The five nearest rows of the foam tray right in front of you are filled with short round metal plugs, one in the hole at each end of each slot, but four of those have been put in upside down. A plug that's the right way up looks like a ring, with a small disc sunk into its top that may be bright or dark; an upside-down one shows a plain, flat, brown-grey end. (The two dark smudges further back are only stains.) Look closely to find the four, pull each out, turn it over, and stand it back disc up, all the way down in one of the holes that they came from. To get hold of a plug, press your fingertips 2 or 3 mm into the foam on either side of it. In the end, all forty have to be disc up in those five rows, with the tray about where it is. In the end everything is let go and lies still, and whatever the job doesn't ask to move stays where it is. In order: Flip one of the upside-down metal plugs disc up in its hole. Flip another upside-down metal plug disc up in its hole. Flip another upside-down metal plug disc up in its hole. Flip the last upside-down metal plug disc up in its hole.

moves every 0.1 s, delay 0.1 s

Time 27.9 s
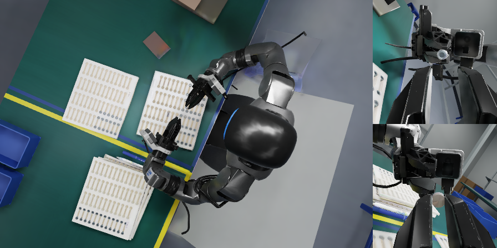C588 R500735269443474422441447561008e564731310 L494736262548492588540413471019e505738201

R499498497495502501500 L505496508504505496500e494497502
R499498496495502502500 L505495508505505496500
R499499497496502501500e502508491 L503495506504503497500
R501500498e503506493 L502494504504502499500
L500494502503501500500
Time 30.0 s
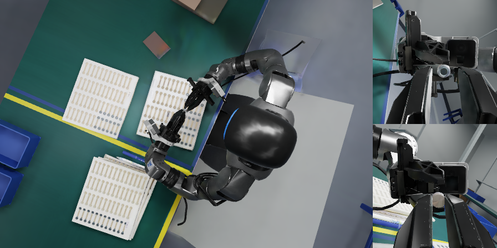C588 R500735267441468426444450566008e564734307 L498735267552486584535413464019e505739204

L503501502
L502501501
L502501500
L501502500
L501502500
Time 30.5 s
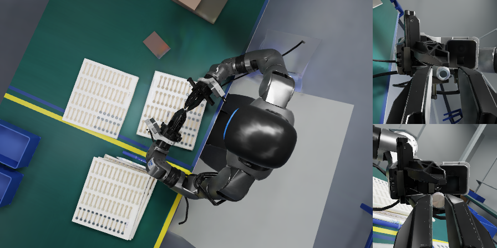C588 R500735267441468426444450566008e564734307 L499735268552486584534413465019e505739205

L501502500
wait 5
L500500500500500500488
L500500500500500500488
L500500500500500500495
hold
hold
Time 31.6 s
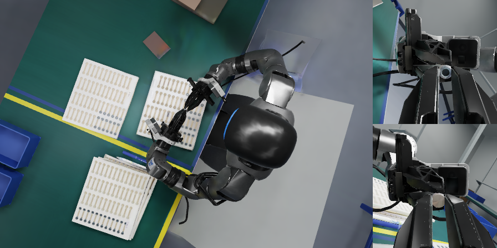C588 R500735267441468426444450566008e564734307 L499735268552487584535413465008e505739205

hold
R500500501500500500510
R500500501500500500510
R500500501500500500507
hold
hold
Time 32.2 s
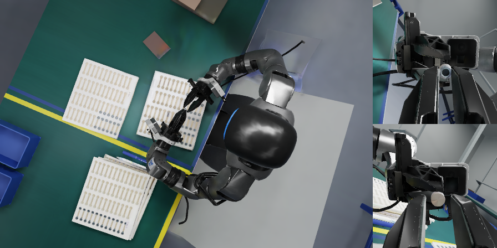C588 R499735267441468426444450566017e565733307 L499735268552486584534413464008e504739205

hold
R506500510500504499500 L499504502498503507500
R510501520500508499500 L498508505497507513500
R511499529500511499500 L501511509496509519500
R508497530500511499500 L504513512495510520500
R505497532500512499500 L507512513495510520500
R503496533499513499500 L507512513495510521500
